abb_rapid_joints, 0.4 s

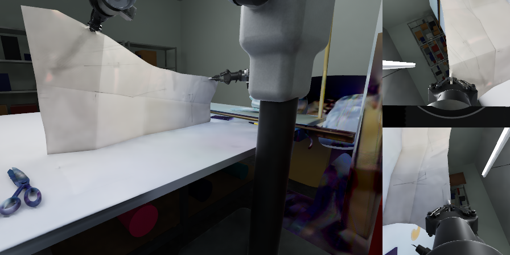R joints 62 26 -146 110 8 1 50, 554 -240 295, 86 50 -10, 16 -8 98, 9. L joints 43 40 17 -122 2 13 -25, 498 473 474, 98 -5 -19, -15 46 -88, 9. Camera -350 724 297, 73 -64 -24, -66 -75 0
T_ROB_R: MoveAbsJ [61.9,25.6,-145.7,110.2,7.9,1.3,49.8], vmax, fine, tool0;
T_ROB_R: g_MoveTo 8.8;
T_ROB_L: MoveAbsJ [43.0,39.8,16.8,-122.2,1.9,13.2,-24.7], vmax, fine, tool0;
T_ROB_L: g_MoveTo 9.1;

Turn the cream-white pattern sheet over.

T_ROB_R: MoveAbsJ [59.0,22.5,-145.5,111.1,4.1,-0.4,51.2], vmax, fine, tool0;
T_ROB_R: g_MoveTo 0.0;
T_ROB_L: MoveAbsJ [41.1,42.1,23.8,-125.7,1.9,13.5,-27.4], vmax, fine, tool0;
T_ROB_L: g_MoveTo 0.0;
